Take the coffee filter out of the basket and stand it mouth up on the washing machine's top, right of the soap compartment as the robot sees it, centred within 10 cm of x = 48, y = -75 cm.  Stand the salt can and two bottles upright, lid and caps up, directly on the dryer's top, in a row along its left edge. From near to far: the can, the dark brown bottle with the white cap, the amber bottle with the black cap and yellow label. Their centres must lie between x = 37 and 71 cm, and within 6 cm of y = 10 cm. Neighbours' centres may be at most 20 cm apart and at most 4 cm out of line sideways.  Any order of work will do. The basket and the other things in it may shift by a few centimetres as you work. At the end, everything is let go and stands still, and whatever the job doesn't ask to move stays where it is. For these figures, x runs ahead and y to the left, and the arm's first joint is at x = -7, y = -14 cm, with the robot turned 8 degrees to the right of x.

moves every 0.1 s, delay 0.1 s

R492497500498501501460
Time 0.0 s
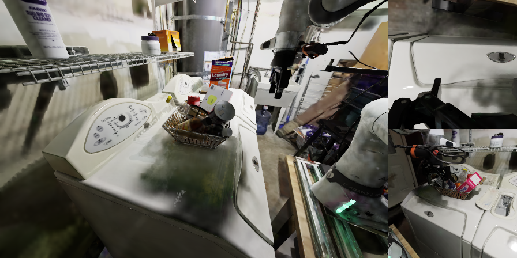C531 R586542385507600494474496404084e674463314

R484494500496502503460
R466487500491505505460
R452482501487508508468
R433478502482510510478
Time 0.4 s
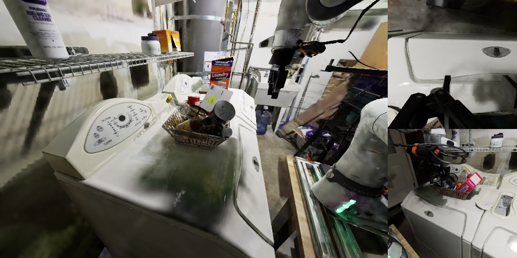C531 R581540384504599490472491404058e672462316

R421476504479512510487
R412480506477513510500
R407484507477513510500
R405492507477513509500
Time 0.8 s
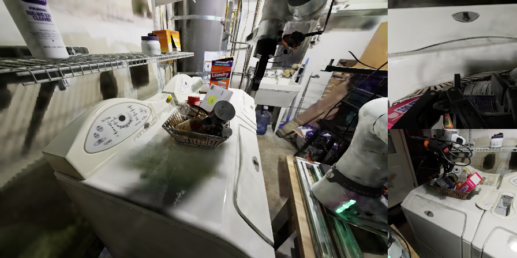C531 R559534383487595471465468412040e659458325

R405497507478512509500
R406505508480511508500
R408510509482510508500
R419514510486509507500
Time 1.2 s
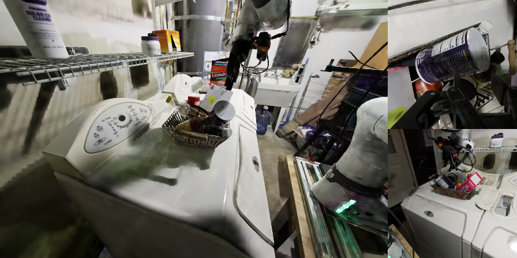C531 R533533383473584452460445426040e640457336

R429515510489507506500
R447511509492505505500
R461506508495503504500
R476501507498502504500
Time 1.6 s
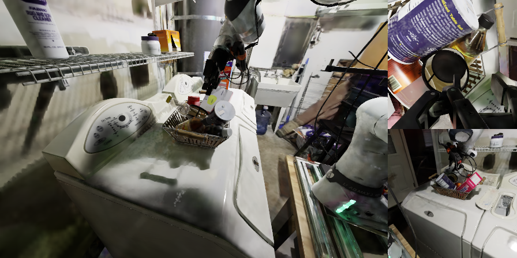C531 R513539384465576444458435437040e624460342

R487497506499501503500
R493495504
R495495503
R497496503
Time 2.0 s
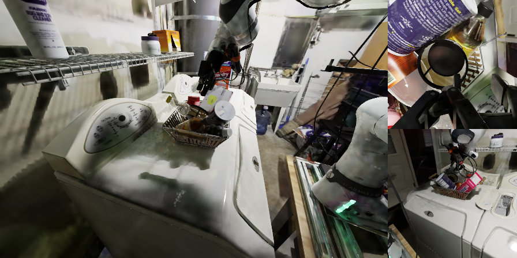C531 R510539385464575444458433439040e620462343

R497497503
R498498502
R498499501
hold
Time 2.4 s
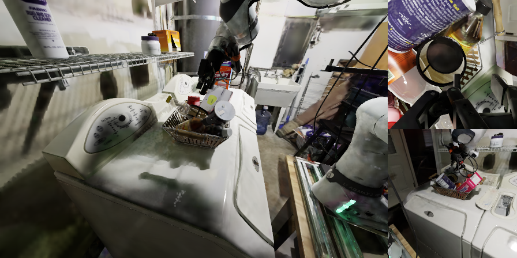C531 R509538385463574444458433439040e620462344

hold
hold
hold
hold
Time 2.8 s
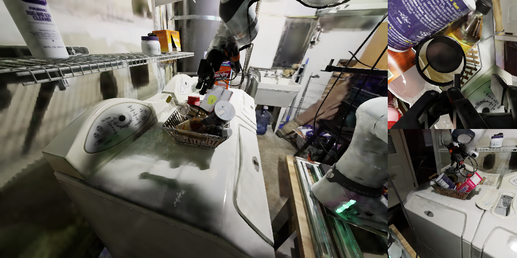C531 R509538385463574444459432439040e620462344

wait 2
R498508495
R495517490500501500500
R492529484499503501500
R490537480499504501500
R491537478499503501500
R493533479
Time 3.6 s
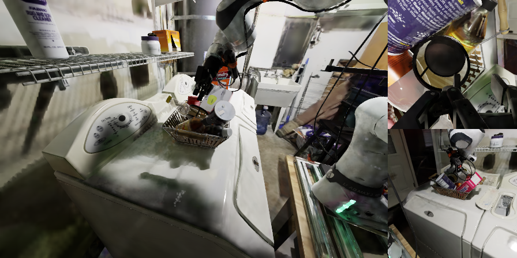C531 R505545382461573444458432441040e618462343

R494525482
R495519485
R496513488
R497510490
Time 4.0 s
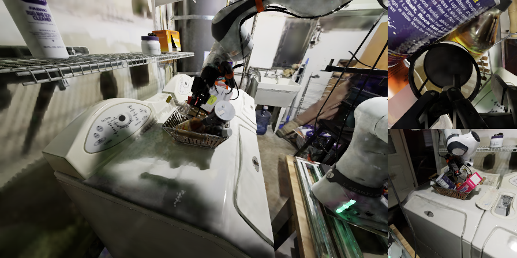C531 R503553377461573443458431441040e616463343

R499507493
R501505495
R502503496
R502502497
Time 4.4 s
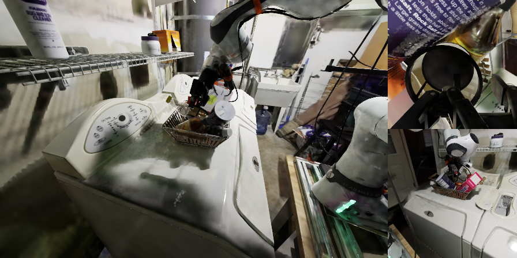C531 R502555376461572443458431441040e615463343

R502502497
R502502497
R502501496
R502500497
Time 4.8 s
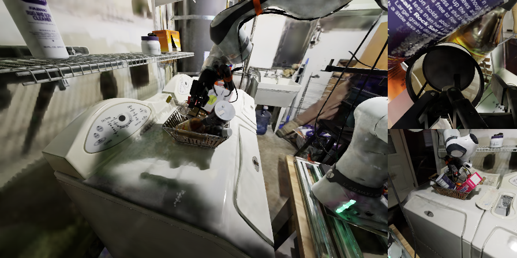C531 R502555376460573444457431441040e615463343

R503498498
R503496500
R503496500
R502497500
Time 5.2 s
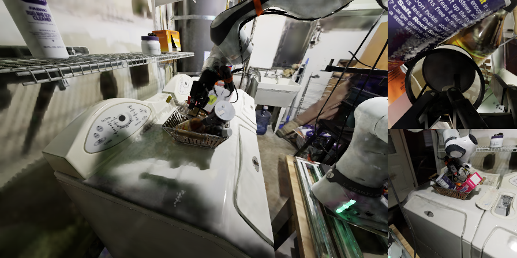C531 R502556375460573444457431441040e616463342

hold
hold
hold
hold
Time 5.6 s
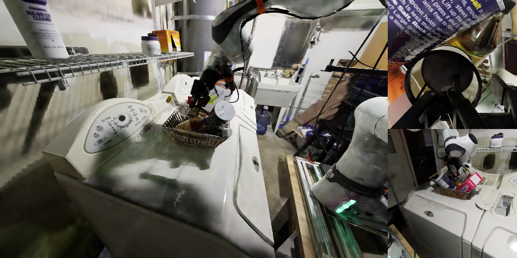C531 R503555375460572444458431441040e617462342

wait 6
R499501501500501500460
R499501501500501500460
R499501501500501500462
R499501500500500499472
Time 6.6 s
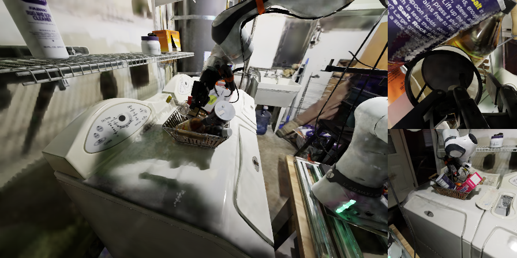C531 R502555375460572444458431441023e617462342

R500501500500500499481
R500501500500500499491
R500501500500500499494
R500501500500500499494
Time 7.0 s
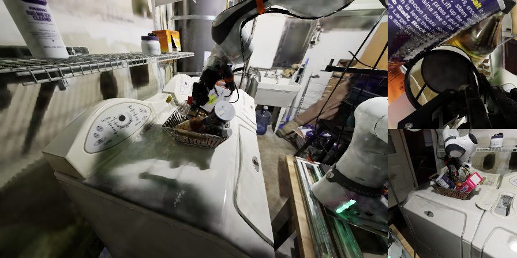C531 R502555375459572444458431441005e617462342

R500501500500500499494
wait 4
R501491502
R502482503
R504467506
R507454507
R517443511502499498494
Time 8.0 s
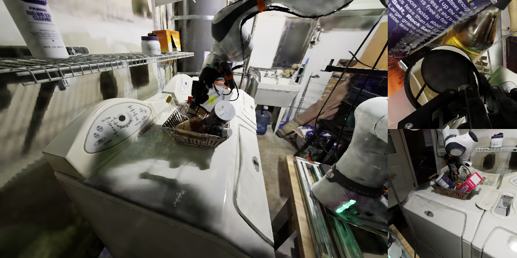C531 R502552376460573445457432441005e617462342

R526437515505499496494
R539438521510499492494
R549440525514499489494
R551449524515499489494
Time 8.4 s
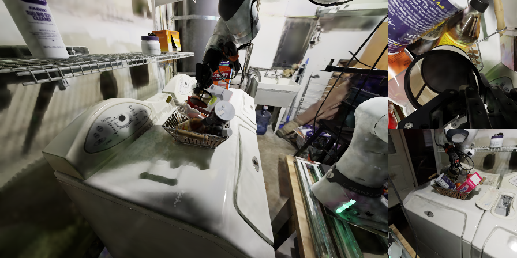C531 R507537382464580451453439436005e623460341

R549456522515499489494
R539468516511500491494
R531477511508500493494
R520486505504500495494
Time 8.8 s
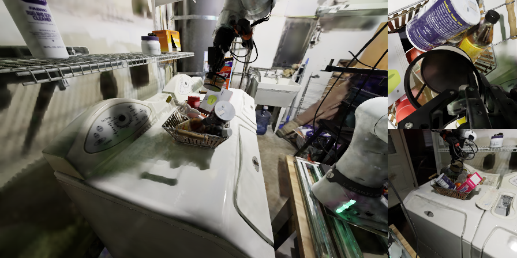C531 R519525389473589465448455427005e631458338

R514492501501499497494
R510494499
R509495498
R508494499
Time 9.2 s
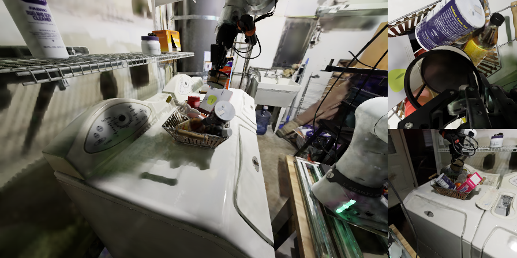C531 R521524390474591467447458426005e633458338

R508494499
R507494499
R505495499
R503497499
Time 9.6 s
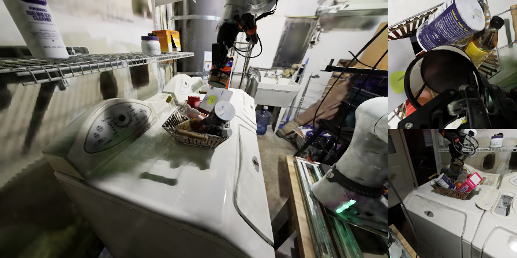C531 R523523390476591466447458426005e633458338

R502499499
hold
hold
hold
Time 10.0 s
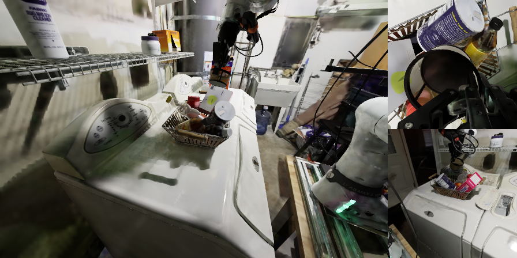C531 R523522390476591466447458426005e633458337

R503501509502500499494
R505501519503500498494
R510500540507500496494
R513499557509500495494
R516499576512499493494
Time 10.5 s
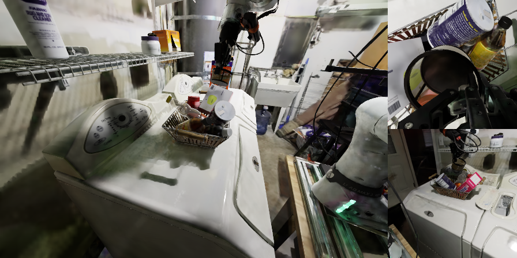C531 R526522396478593471445463425005e633458338

R517501588514498492494
R516502595515498491494
R515504597515497490494
R516509596515497490494
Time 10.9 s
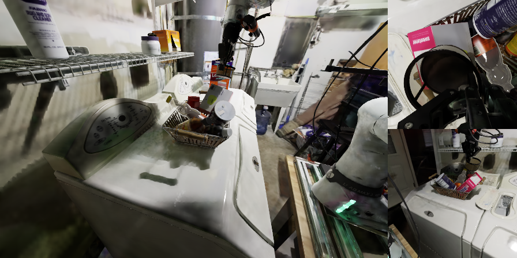C531 R535521420485598484442478422005e627460343

R516513596514497491494
R518522594513497492494
R519529593513497494494
R520539591513497496494
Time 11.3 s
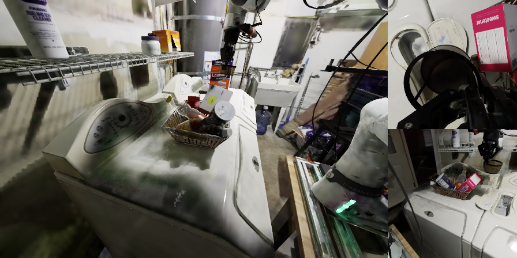C531 R544525446493600497440494420005e619464351

R520546588513497497494
R521551585512497498494
R522553583512497499494
R520557577509497499494
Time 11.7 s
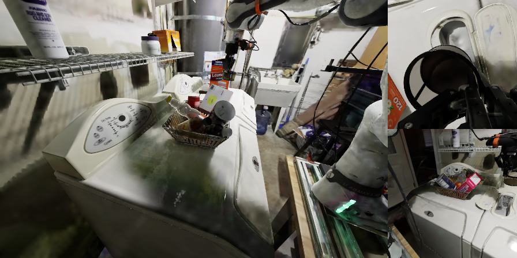C531 R554538471497600508440504420005e613470360

R517560571507496499494
R510565559503496499494
R504569551500497498494
R496570539497497498494
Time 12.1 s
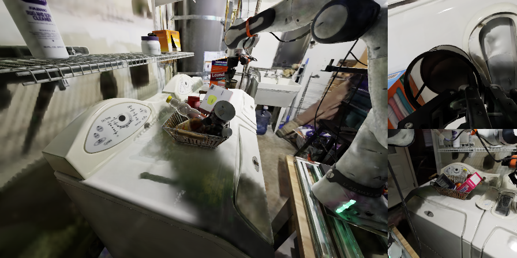C531 R564555488501599512440510420005e609478370

R491570531495497498494
R488558523495496499494
R487546516495496500494
R487531510497497501494
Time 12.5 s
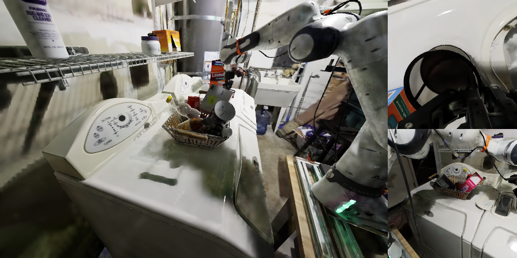C531 R566575496506600507441509420005e605489379

R487521507498497502494
R488512504499497503494
R489507502499497503494
R490504502499497503494
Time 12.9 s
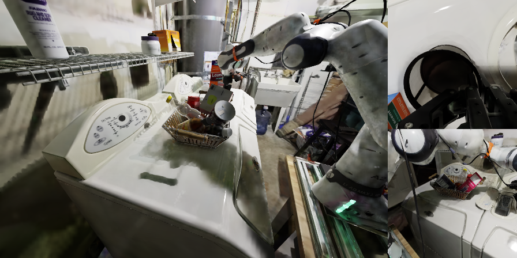C531 R565581497507600506441509419005e603495383

R490504502499497503494
R490504501499497503494
R491505501499498503494
R492505501499498502494
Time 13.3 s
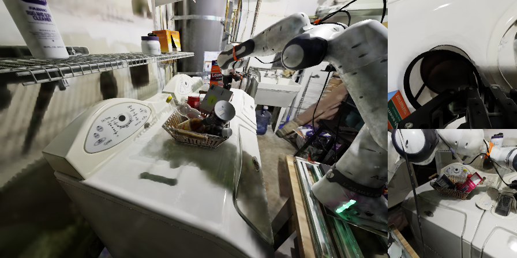C531 R564581497506600506442508419005e603495383

R495504501
R497502501
hold
hold
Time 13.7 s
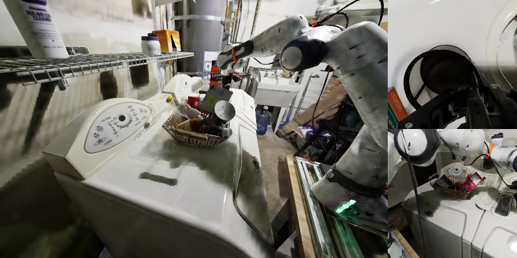C531 R562582498504600505443507418005e603496384

hold
R501500499500500500540
R501500499500500500540
R501499499500500500540
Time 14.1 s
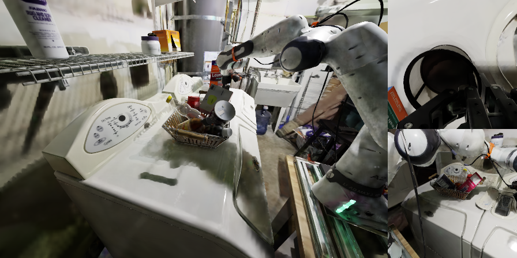C531 R562582498504600505443507418011e603496384

R501499499500500500540
R500499499500500500540
R500498499500500500540
R500488499501500501540
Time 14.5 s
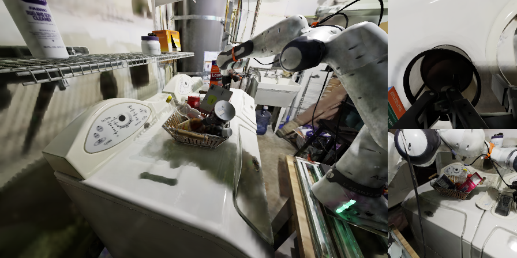C531 R562582498504600505443507418046e603496384

R500478499503500502534
R500457497505501503525
R499440495507501504516
R497427483507503503508
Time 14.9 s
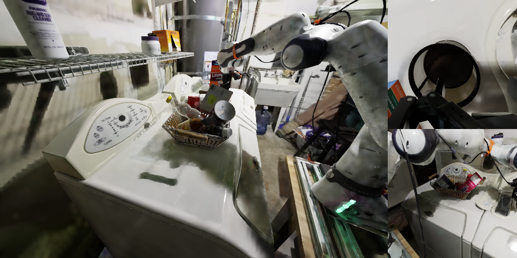C531 R561576499502600507443507418080e604494382

R496421470506504502500
R492424451502508500500
R489428436498511498500
R487436426496513497500
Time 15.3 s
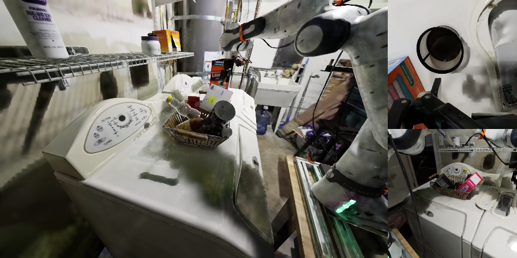C531 R557553493498599512441509420084e607483375

R487442422495514497500
R487451417495516497500
R488458415496517497500
R489468411496518498500
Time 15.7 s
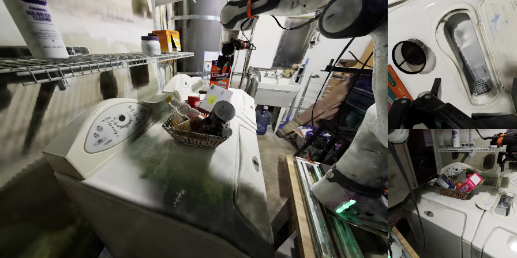C531 R549534471500600506432504427084e610473363

R489475408497519498500
R490485405497520498500
R490492403498520499500
R490499402498520499500
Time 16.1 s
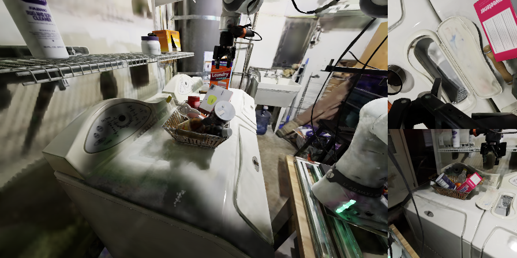C531 R541525445501600502421502439084e616465351

R491503401499520499500
R493508402499520499500
R494512404500519500500
R495519408501517500500
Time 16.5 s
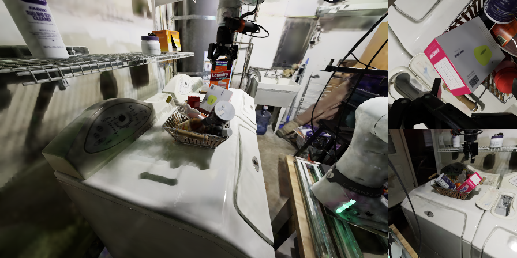C531 R533525415502600497412500453084e625460341

R495524411502515501500
R497527423503512501500
R499528434504510501500
R502524455504508502500
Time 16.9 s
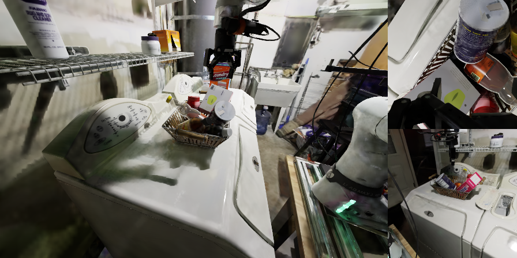C531 R529530387503600495407501464084e633457335

R503519470504507502500
R505512487504506502500
R505507497504505502500
R504504502504504502500
